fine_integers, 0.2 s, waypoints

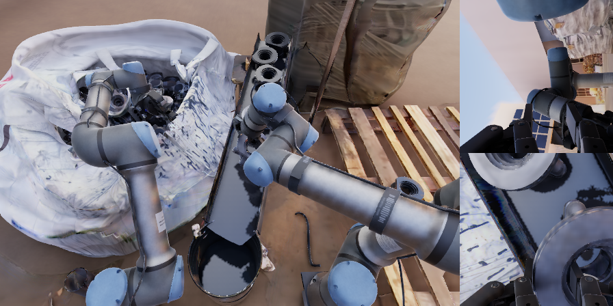R 468 -64 502, 38 16 -91, -62 -69 -38, 35. L 507 189 614, -69 -62 37, -17 -36 -92, 36. Camera -123 -14 1148, 63 0 -78, -2 -100 -2
46809,-6414,50218,-26008,10500,-4340,3543,50715,18936,61351,-7221,-13268,20919,3599

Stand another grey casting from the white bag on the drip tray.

47263,-6299,49390,-26282,10646,-4263,27,50726,18941,61333,-7215,-13267,20923,3581
